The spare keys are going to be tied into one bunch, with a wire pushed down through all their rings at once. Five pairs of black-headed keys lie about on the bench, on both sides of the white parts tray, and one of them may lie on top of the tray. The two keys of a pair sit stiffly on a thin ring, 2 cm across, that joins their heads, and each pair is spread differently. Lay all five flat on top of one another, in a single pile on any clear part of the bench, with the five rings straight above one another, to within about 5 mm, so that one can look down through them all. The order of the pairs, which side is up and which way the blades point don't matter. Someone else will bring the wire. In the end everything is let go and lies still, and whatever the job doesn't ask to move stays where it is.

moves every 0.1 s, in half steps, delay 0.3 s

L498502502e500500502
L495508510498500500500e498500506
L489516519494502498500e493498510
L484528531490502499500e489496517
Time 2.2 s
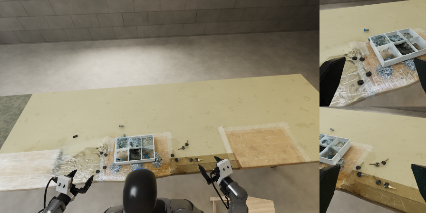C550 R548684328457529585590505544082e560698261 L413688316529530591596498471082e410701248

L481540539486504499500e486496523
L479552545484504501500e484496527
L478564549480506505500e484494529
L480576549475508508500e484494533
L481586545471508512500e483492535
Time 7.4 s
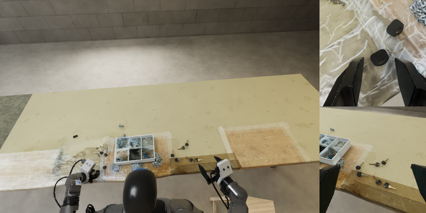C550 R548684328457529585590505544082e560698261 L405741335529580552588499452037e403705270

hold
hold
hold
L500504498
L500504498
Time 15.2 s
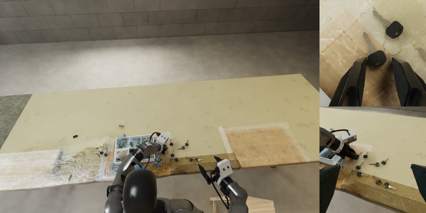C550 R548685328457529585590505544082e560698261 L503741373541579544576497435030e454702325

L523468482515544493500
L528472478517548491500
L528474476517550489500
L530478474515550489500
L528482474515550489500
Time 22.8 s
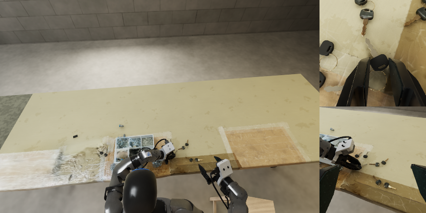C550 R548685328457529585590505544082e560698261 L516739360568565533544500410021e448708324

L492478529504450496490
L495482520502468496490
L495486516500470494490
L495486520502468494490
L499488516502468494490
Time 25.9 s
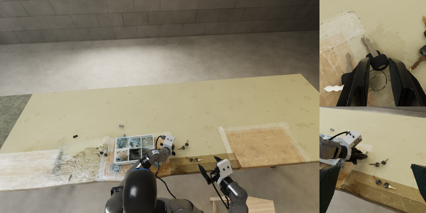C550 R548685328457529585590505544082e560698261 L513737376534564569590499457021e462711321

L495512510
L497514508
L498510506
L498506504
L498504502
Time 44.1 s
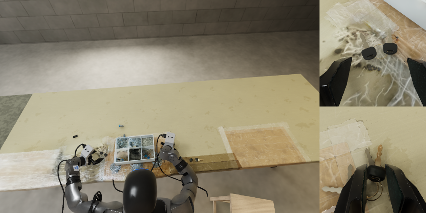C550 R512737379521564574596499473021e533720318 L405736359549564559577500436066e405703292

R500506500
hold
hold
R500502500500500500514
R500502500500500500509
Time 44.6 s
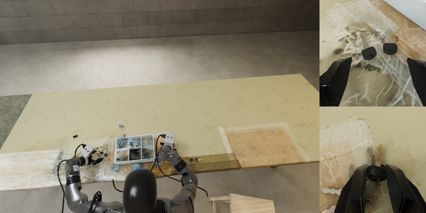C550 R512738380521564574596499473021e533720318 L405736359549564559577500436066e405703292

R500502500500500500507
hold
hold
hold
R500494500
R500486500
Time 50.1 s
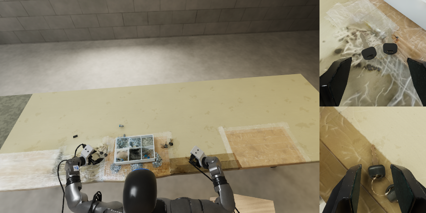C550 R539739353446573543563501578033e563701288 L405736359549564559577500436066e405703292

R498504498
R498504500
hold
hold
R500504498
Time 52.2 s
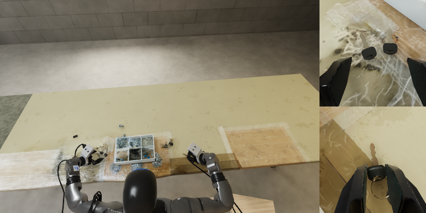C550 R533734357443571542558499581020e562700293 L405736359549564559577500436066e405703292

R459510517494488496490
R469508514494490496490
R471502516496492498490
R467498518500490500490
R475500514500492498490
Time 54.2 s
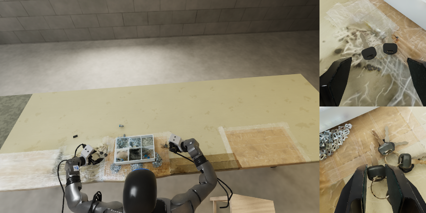C550 R509734367435573524537503593020e551703314 L405736359549564559577500436066e405703292

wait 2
R487502513
R478504526
R484508523
R491514519
R491512519
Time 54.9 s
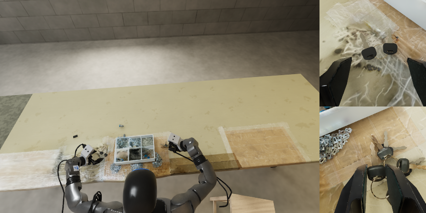C550 R507733369435572524536502593020e550703315 L405736359549564559577500436066e405703292

R484510521
R489510517
R491510513
R493506510
R495510508
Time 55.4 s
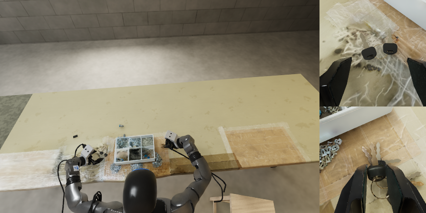C550 R504734373435572524537502593020e546703319 L405736359549564559577500436066e405703292

R496514506
R496516506
R498510504
R500506502
hold
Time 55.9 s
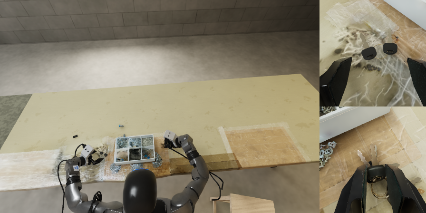C550 R502736375435572524537502593020e543704321 L405736359549564559577500436066e405703292

hold
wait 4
R500502498500498500514
R500500498500498500509
R500500500500500500507
hold
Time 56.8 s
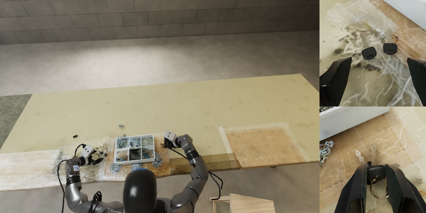C550 R502737376435572524537502593020e543704321 L405736359549564559577500436066e405703292

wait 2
R500490500
R500478500
R520466501502506500500
R542460503502512502500
R564464507502518504500
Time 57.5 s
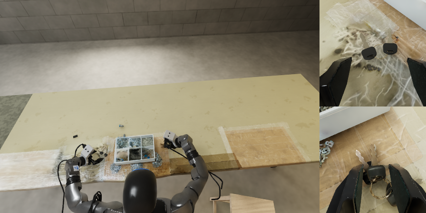C550 R502737376436573524537502593029e543704321 L405736359549564559577500436066e405703292

R570474505501520508500
R578480508501522508500
R580478508503520508500
R580478510506520506500
R574482507504520506500
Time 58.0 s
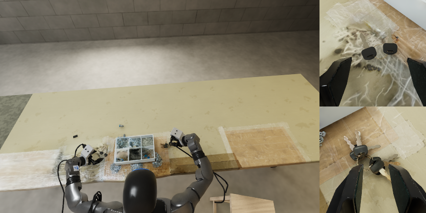C550 R514731377439572532547501588029e548701318 L405736359549564559577500436066e405703292

R552484506504514506500
R544486505504512504500
R540488505504510504500
R540490503502510504500
R534490502502508504500
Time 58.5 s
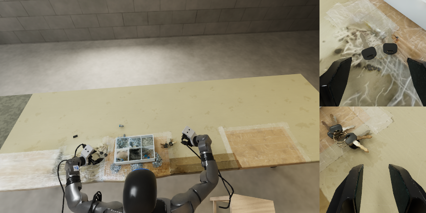C550 R529728378442570541558501581029e552699314 L405736359549564559577500436066e405703292

R530492502502508502500
R520494501
R518494501
R518494501502504500500
R522494502
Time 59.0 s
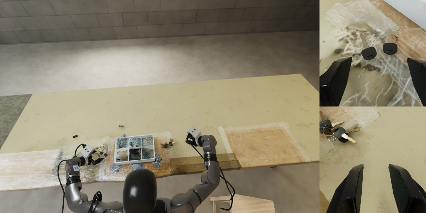C550 R536727379443569545563501577029e553698313 L405736359549564559577500436066e405703292

R522492502502506500500
R520494501
R514494501
R508494501
R506494500
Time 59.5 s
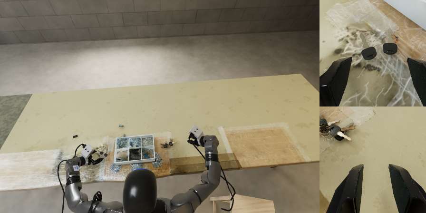C550 R539727379444568547565502576029e553698313 L405736359549564559577500436066e405703292

R506494500
R506494500
R504496500
hold
hold
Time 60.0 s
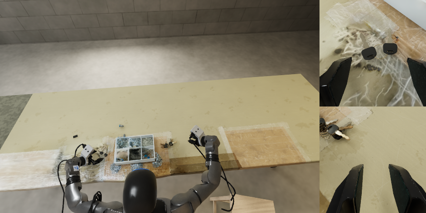C550 R540727379444568548566502575029e553697313 L405736359549564559577500436066e405703292

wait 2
L507504509
L513508515
L511510513
L509514511
L507516509
L509516511
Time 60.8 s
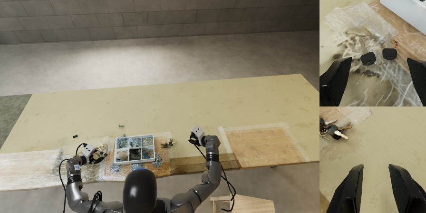C550 R540726379444568548566501575029e553697313 L406736361550563560577499436066e405704293

L507516509
L506512506
L502512504
L500516502
L500514502
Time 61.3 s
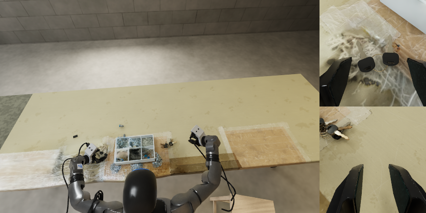C550 R540726379444568548566501575029e553697313 L408739362550563559577499436066e406705294

L500508500
L498506498
L500504498
L500504498
L500504498
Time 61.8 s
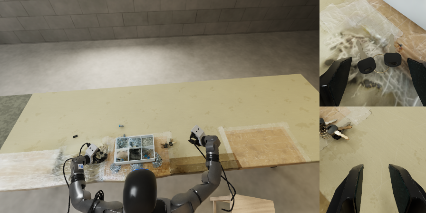C550 R540726379444568548566501575029e553697313 L409741363550563560577499436066e407706295

L500504498
hold
hold
hold
hold
L498500500498500500460
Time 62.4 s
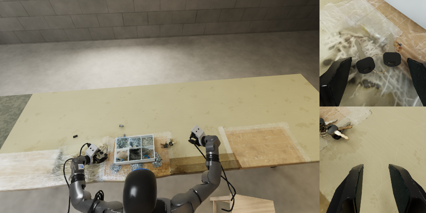C550 R540726379444568548566501575029e553697313 L409741363550563559577499436066e406706295

L498500500498500500460
L498500500500500500460
L502500500500500498460
L502500502500500498460
L502500500500500498460
L502492500
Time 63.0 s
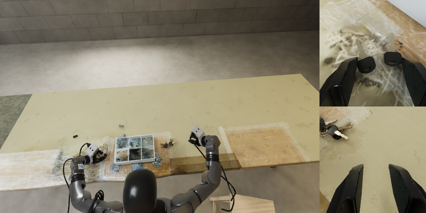C550 R540726379444568548566501575029e553697313 L408741363549564559577499436052e407706295

L502484500
L500458500502498498490
L500432502504494498490
L514416505508492495490
L529416508509490493490
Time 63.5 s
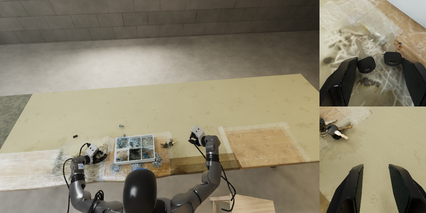C550 R540726379444568548566501575029e553697313 L408741362549565559577499437052e406706295

L555436510511490493490
L574454509509490493490
L587472510509490493490
L589476510509490493490
L587484510508490495490
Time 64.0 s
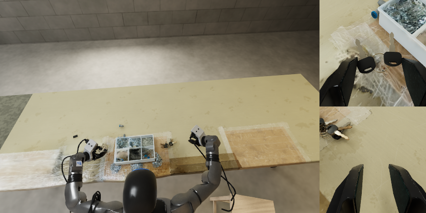C550 R540726379444568548566501575029e553697313 L413727364546561564582500442052e405700292

L589488510508490495490
L588490508506490496490
L586488508506490496490e521546538
L586486508506490498490e529548546
L584488508506488498490
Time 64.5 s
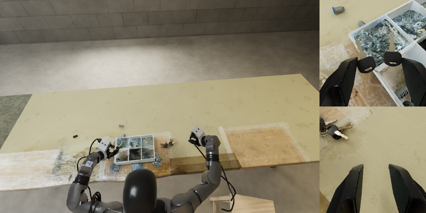C550 R540726379444568548566501575029e553697313 L431725366542557571586499449052e405703292

L578488506504488500490
L582492506502488500490
L582496504500490502490
L584500502498490502490
L582502502498490502490
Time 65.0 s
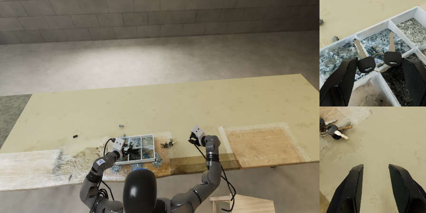C550 R540726379444568548566501575029e553697313 L450724368537554576590499457052e412713302

L586500502498490500490
L584500502496488502490
L584500500496488502490e581510542
L584502498494488502490e584508536
L583500496494488502490
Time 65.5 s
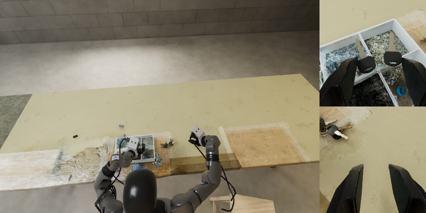C550 R540726379444568548566501575029e553697313 L469724369530555578593500464052e425717313

L579498496496488504490
L581500492496488504490
L577504492496488504490
L569504493496488504490
L552504496498490504490
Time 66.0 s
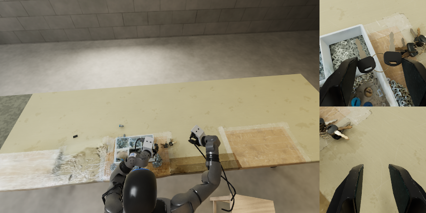C550 R540726379444568548566501575029e553697313 L487724368524559577596499471052e442717320

L540510499498492504490
L530514500500494502490
L528516498
L526510498502498500490
L524510496
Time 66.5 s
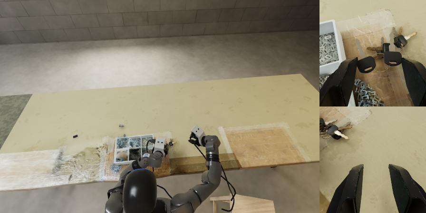C550 R540726379444568548566501575029e553697313 L499727367517563576598499479052e454716321

L520508497
L518506497502500500490
L518508497e521508491
L518510495500500500490
L512504499
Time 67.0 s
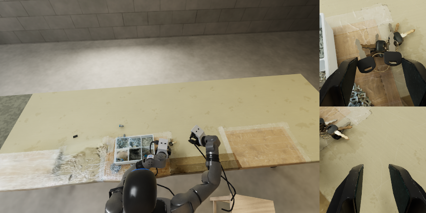C550 R540726379444568548566501575029e553697313 L502730367514564576598500482052e457716320

L508496501
L508494499
L510494497
L510494497
L510494497
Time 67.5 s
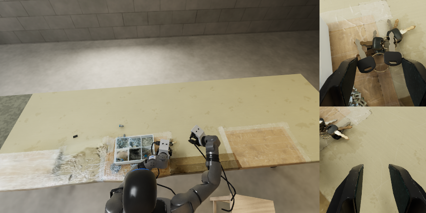C550 R540726379444568548566501575029e553697313 L503733367513565575599500483052e459718319

L508494497
L504494498
L504496498
L504496498
hold
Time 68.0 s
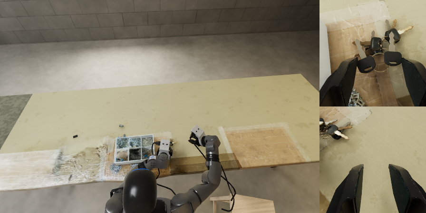C550 R540726379444568548566501575029e553697313 L504732367514564575598500482052e460718319

hold
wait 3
L507502515
L514502527
L510506527
L506512525
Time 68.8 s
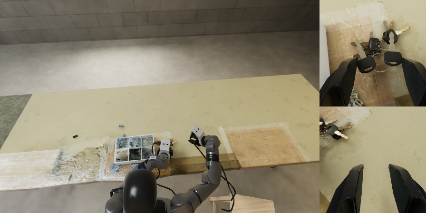C550 R540726379444568548566501575029e553697313 L505732367514564576598500481052e460717319

L506512523
L508510523
L507510521
L505510518
L501506514
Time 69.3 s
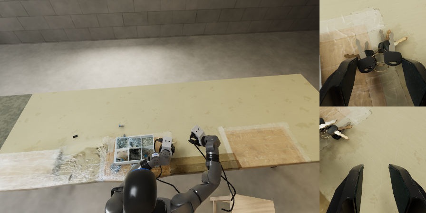C550 R540726379444568548566501575029e553697313 L508732372515564576598500481052e463713320

L499510510
L500514506
L500516506
L500512504
L498510502
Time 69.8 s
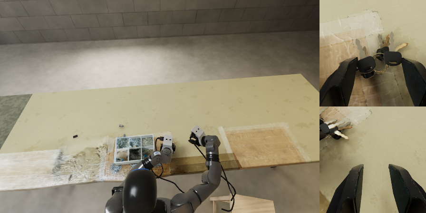C550 R540726379444568548566501575029e553697313 L509734375515564576598500481052e464711321

L498508502
L498506502
L496506500
L498504500
L498504500
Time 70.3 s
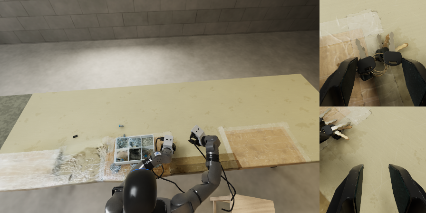C550 R540726379444568548566501575029e553697313 L509735376515563576598500481052e465711320

L498504502
L498504500
L498502500
hold
hold
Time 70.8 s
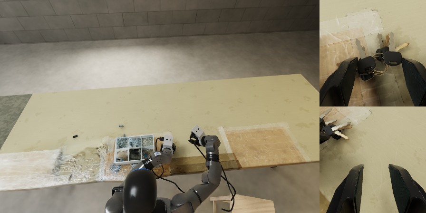C550 R540726379444568548566501575029e553697313 L509735376514564576598500482052e465712320

hold
hold
L500500500500500500514
L500500500500500500509
L500500500500500500507
hold
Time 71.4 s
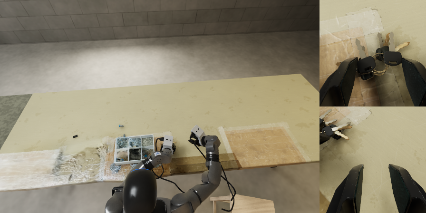C550 R540726379444568548566501575029e553697313 L509736376514564576598500481052e465712320

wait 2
L500488500
L500474500
L496454502
L494442502
L492444501
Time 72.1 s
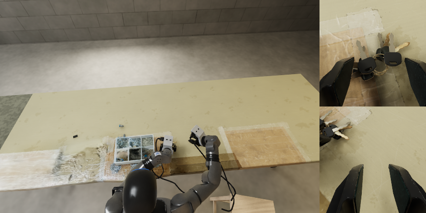C550 R540726379444568548566501575029e553697313 L509735376514564576598500482060e465711321

L492450499
L494470500
L496484500
L498494500
L500494500
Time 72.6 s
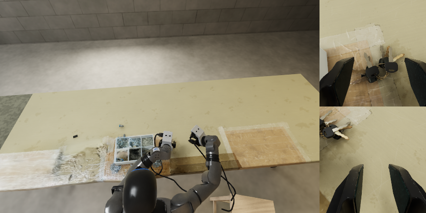C550 R540726379444568548566501575029e553697313 L508724376514563576598501482060e464706322

L500496502
L500496502
hold
hold
hold
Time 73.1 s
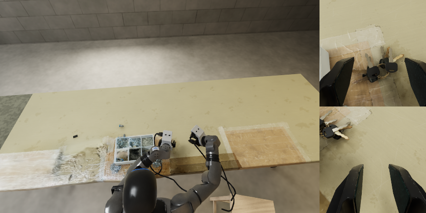C550 R540726379444568548566501575029e553697313 L507723376514564576598500482060e464705322

hold
hold
hold
hold
hold
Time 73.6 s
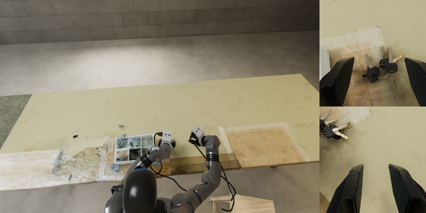C550 R540726379444568548566501575029e553697313 L507723376514564576598500482060e464705322

hold
hold
hold
hold
hold
